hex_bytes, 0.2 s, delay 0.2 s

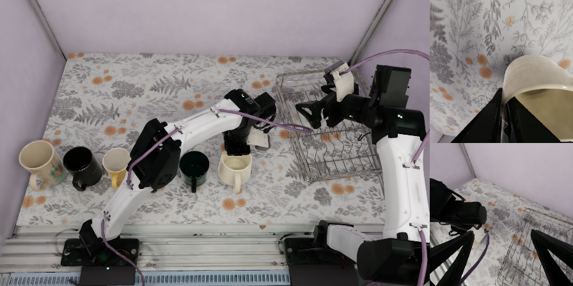R 273 610 494, -53 53 66, 78 1 62, 92. L 97 850 477, 0 100 9, 6 9 -99, 8. Camera 939, 4 86 51, 100 -4 0

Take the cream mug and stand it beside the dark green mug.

8008007FA800800800007800800800800800800FFF
